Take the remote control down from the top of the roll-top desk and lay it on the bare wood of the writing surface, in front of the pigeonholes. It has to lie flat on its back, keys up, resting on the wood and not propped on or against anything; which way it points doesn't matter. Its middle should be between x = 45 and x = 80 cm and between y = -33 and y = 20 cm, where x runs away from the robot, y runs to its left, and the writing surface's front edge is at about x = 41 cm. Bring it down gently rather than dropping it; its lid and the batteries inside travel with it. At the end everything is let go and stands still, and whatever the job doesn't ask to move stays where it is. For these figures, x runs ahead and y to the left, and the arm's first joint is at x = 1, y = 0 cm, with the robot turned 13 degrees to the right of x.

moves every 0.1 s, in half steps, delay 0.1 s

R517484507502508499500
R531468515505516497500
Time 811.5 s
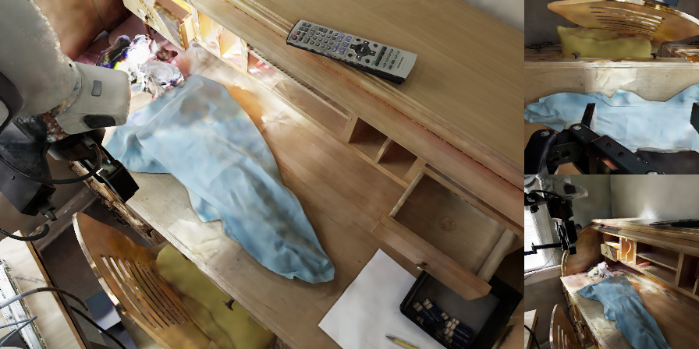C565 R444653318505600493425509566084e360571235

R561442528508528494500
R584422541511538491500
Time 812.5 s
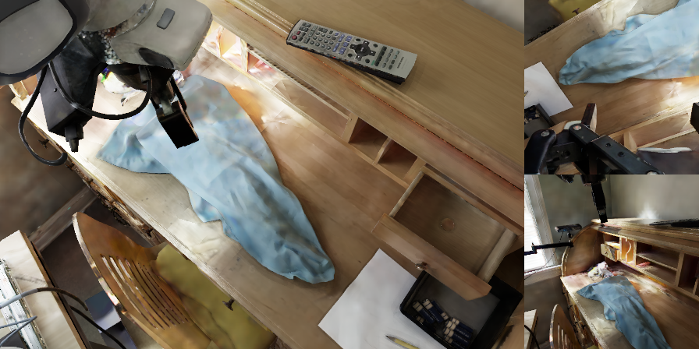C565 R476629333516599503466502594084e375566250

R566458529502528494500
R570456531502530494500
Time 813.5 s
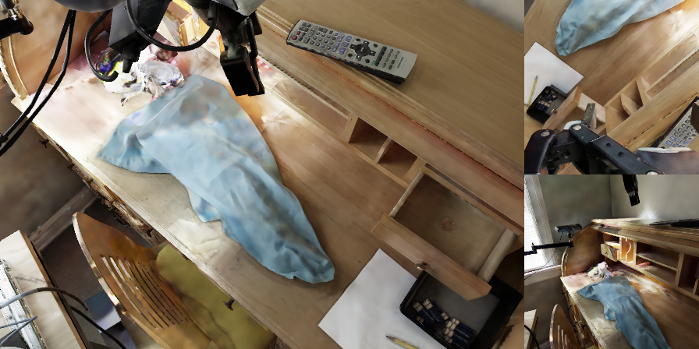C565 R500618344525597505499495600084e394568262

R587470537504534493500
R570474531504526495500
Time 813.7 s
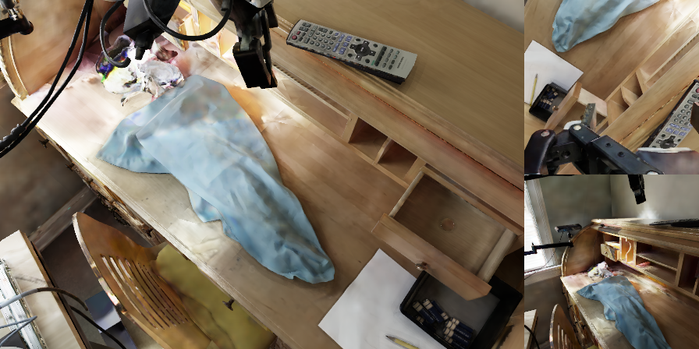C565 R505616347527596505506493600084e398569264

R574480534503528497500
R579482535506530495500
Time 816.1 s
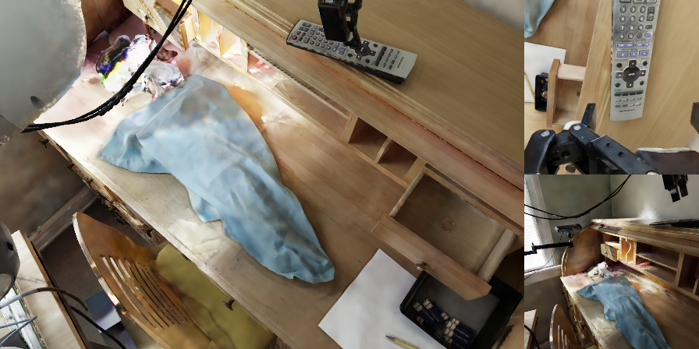C565 R536615360536593501543483589084e426587283

hold
hold
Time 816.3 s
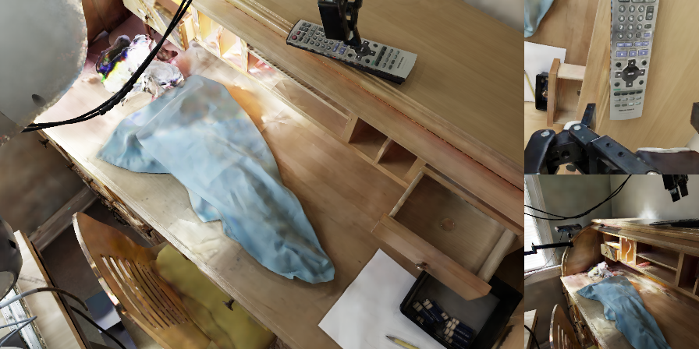C565 R536615361536593501543483588084e426587284

hold
hold
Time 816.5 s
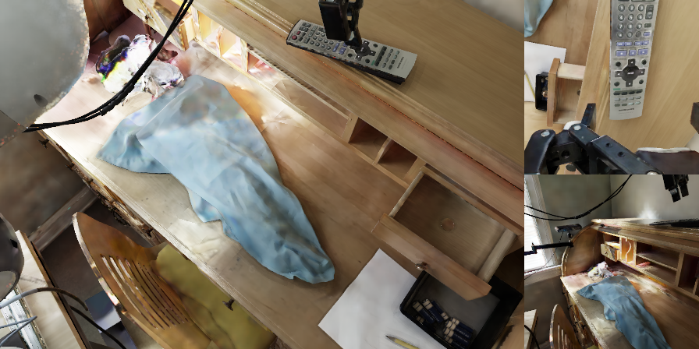C565 R536615361536593500543483588084e426587284

hold
R500516500499500504500
R499532502498500508500
R503556503496502513500
R509568507498502516500
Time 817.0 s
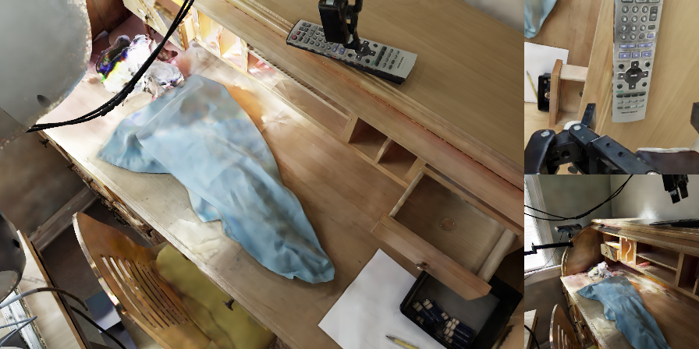C565 R536618360534594498544486588084e427589285

R510562509498502514500
R511554512501500513500
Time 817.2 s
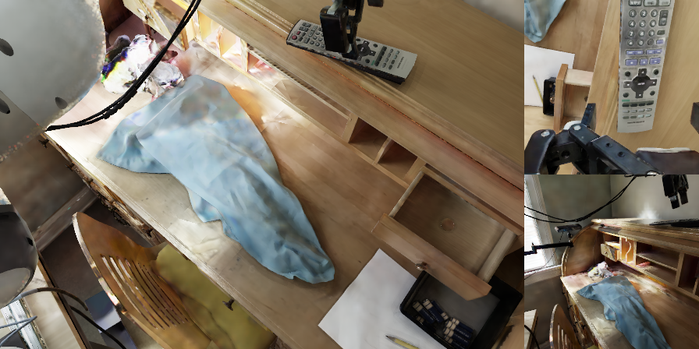C565 R537622360531595497545488588084e429590285

R510544509502500509500
R506534508504500509500
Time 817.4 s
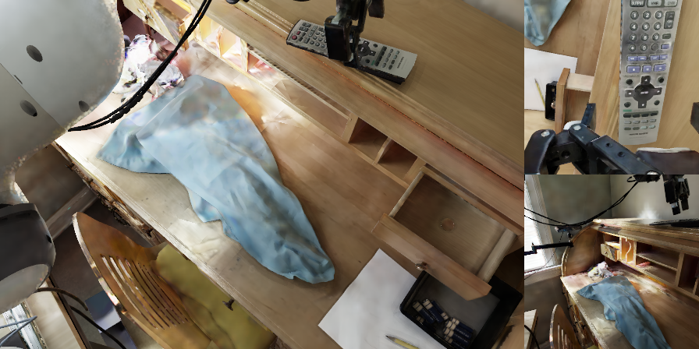C565 R538627360529596495546490588084e431593287

R502528507504500507500
R500520506504498507500
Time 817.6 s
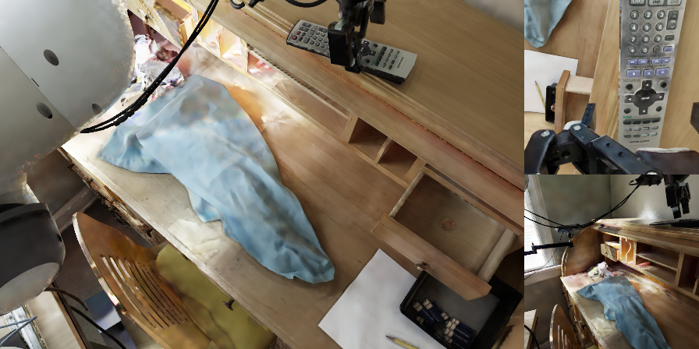C565 R539630360528596495547491588084e432594288

R498516506505498506500
R498516506505498506500
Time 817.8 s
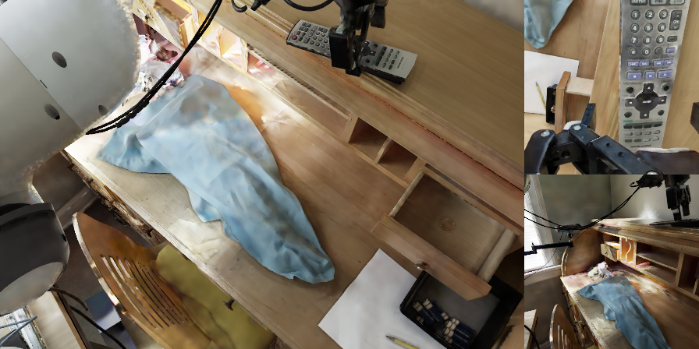C565 R539631360527596494547492588084e432595288

R500518506505498506500
R500518506505498504500
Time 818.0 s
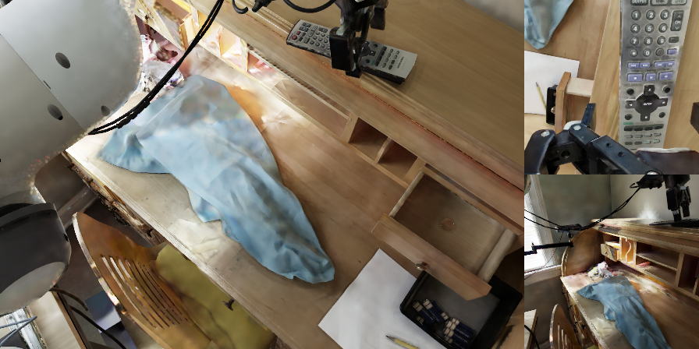C565 R539632360527596494547492588084e433595288

R500518506505498504500
R500514506507498504500
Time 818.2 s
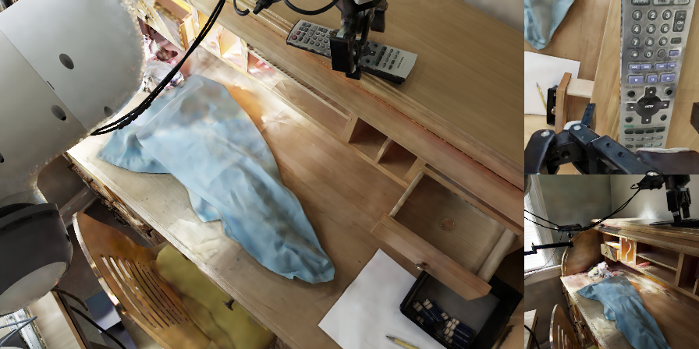C565 R539633360527596494547493588084e433596288

R500510508507498504500
R498508508508498502500
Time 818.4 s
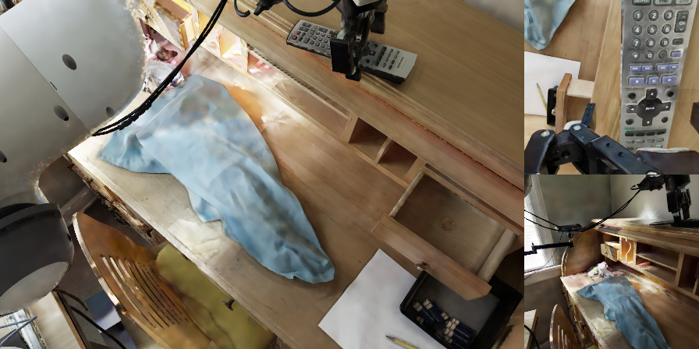C565 R540634360526596493547493588084e433596288

R498506508508498502460
R498506508508498502460
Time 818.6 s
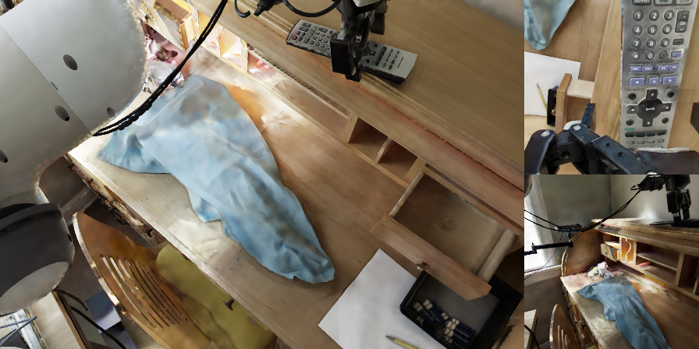C565 R540634360526596493547493588083e433596288

R498506508508498502460
R497506503506498502460
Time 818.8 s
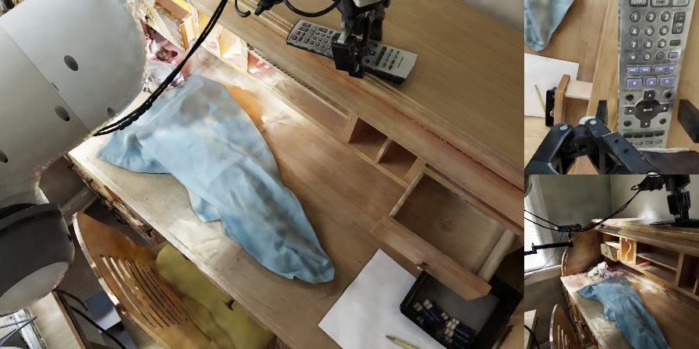C565 R540634360526596495547492588057e433596288

R498504499503498503460
R495504496501498502460
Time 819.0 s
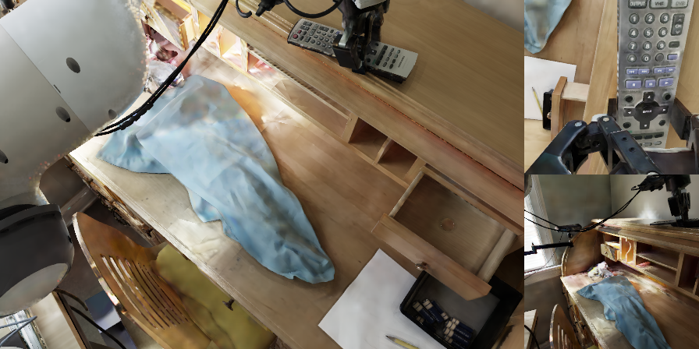C565 R540634361526596496547491588048e433596288

R495504496499498502460
R495504496498498501460
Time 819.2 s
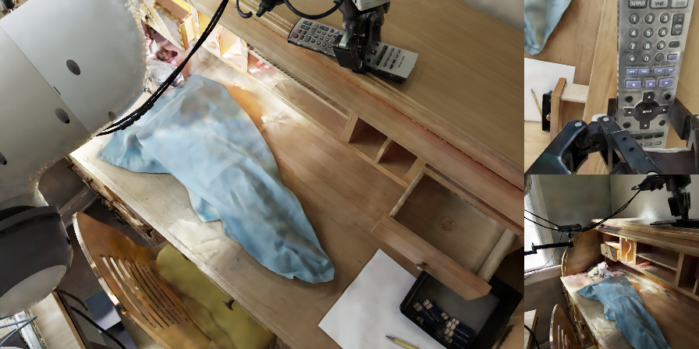C565 R540634361526597497547490588048e433595288

R495504496
R495504496
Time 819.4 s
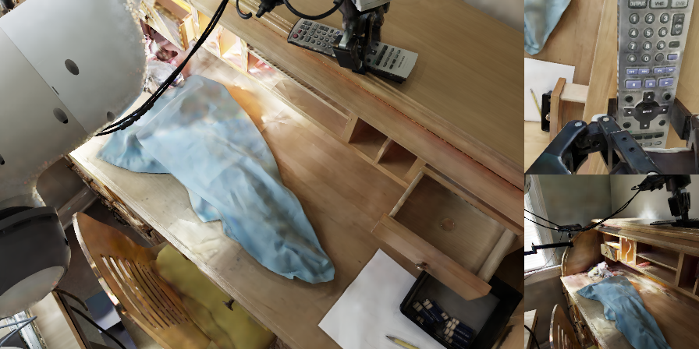C565 R540634361526597497547490588048e433595287

R497504497
R497504497
